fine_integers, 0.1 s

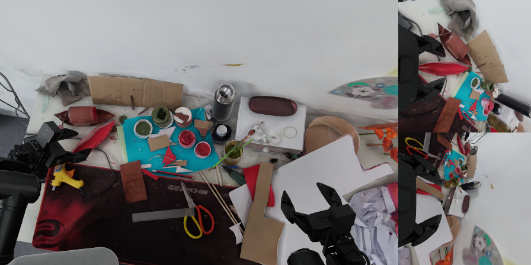R 379 -438 231, 74 32 -59, 38 -93 -4, 92. L 444 255 53, 49 -39 -78, -62 -78 0, 68. Camera 226 -178 1207, 26 4 -96, 15 -99 0
37919,-43792,23110,-25839,-4801,-13083,9240,44427,25473,5282,26215,-9186,9135,6805

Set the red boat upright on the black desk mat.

37919,-43792,23110,-25839,-4801,-13083,9240,44617,24961,5062,26281,-9175,8980,6792
